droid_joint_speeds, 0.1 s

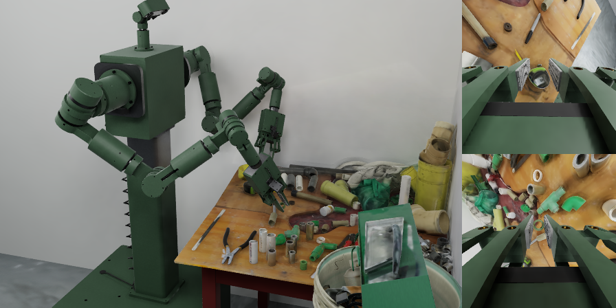R joints 144 -99 71 72 33 -95 -116, 570 -154 125, 27 52 -81, -43 -69 -58, 19. L joints -114 -116 90 -115 -14 133 25, 402 205 118, 2 -57 -82, -72 -58 38, 34. Camera 951 -1675 871, -32 88 -34, 94 35 0

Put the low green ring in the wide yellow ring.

[-0.55, -0.18, 0.37, 0.10, 0.58, 0.62, -0.71, 0.85, 0.05, 0.07, -0.56, 0.52, -0.95, -0.87, 0.92, 0.59]
